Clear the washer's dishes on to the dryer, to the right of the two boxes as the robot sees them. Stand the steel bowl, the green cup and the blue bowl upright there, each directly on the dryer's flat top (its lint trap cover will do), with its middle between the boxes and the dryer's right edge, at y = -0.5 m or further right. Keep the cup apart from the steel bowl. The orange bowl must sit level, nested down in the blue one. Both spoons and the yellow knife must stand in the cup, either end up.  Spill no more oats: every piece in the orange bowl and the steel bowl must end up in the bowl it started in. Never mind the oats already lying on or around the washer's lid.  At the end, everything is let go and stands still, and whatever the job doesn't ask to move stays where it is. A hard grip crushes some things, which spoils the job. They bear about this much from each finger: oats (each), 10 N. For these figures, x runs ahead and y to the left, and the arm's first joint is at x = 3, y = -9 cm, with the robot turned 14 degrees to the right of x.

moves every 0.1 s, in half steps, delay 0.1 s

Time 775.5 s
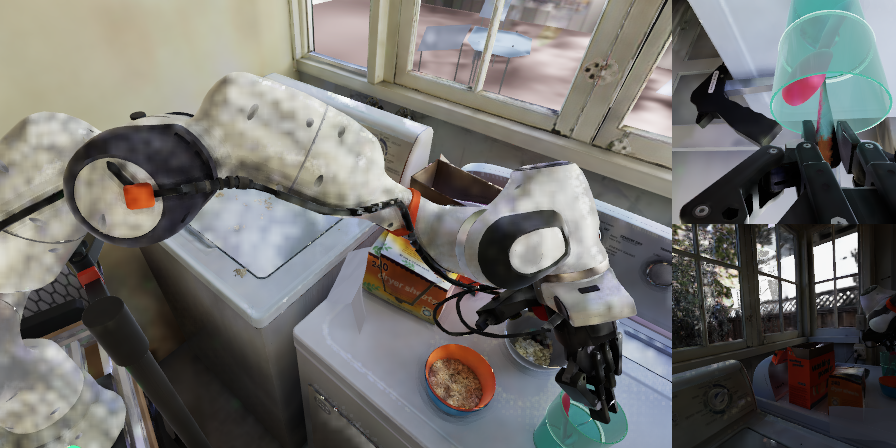C542 R595637299531579448581507558018e458559331

R510502499499502494521
R510502499499502494521
R508502499499502494512
R502488504
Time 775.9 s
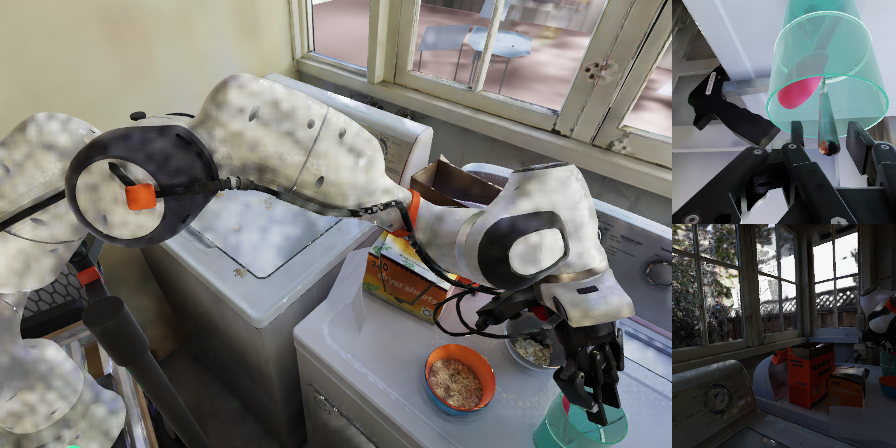C542 R596638299532579448581505558039e458559331

R497472508
R489452515
R482436522
R476422524
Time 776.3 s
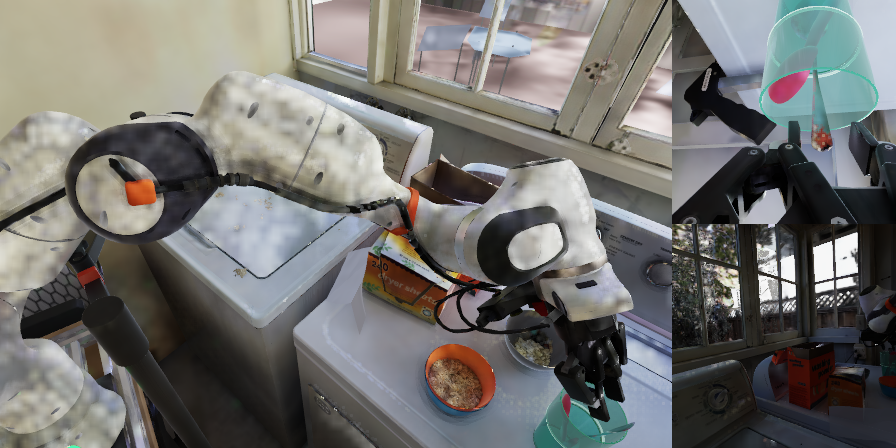C542 R597634301535578448581503558038e457558332

R468418525
R464424521
R464432519501502506500
R467456511499502506500
